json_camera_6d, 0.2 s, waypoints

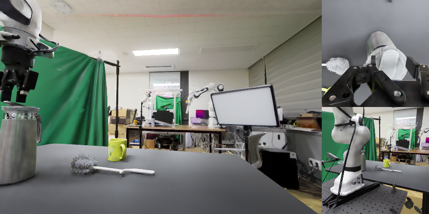R -473 -22 433, -3 100 -8, -99 -2 17, 58. Camera 206, 1 -100 8
{"arm": {"position": [-0.473, -0.022, 0.433], "rotation": [-0.165, -0.083, -0.983, -0.986, -0.019, 0.167], "gripper": 0.058}}

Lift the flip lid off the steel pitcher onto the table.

{"arm": {"position": [-0.472, -0.015, 0.431], "rotation": [-0.197, -0.083, -0.977, -0.980, 0.001, 0.197], "gripper": 0.058}}
